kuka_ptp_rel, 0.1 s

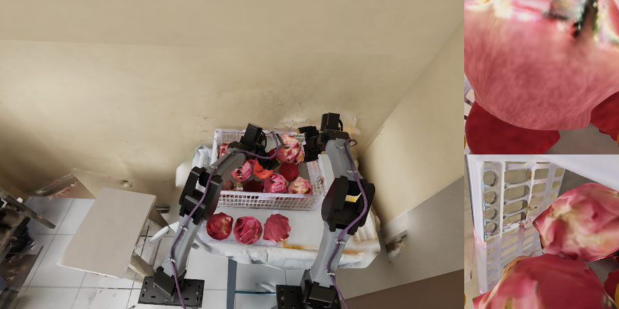R joints -7 124 114 -45 -19 71, 554 -245 167, 58 25 -78, -75 -22 -63, 92. L joints -27 135 114 -17 28 31, 524 -123 138, 40 -73 -55, -91 -38 -15, 93. Camera -93 40 885, 62 2 -78, 5 -100 2

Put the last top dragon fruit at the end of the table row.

R: GRIP(93.0)
L: PTP_REL {A1 0.01, A2 0.24, A3 0.35, A4 -0.10, A5 0.15, A6 -0.02}
L: GRIP(93.0)
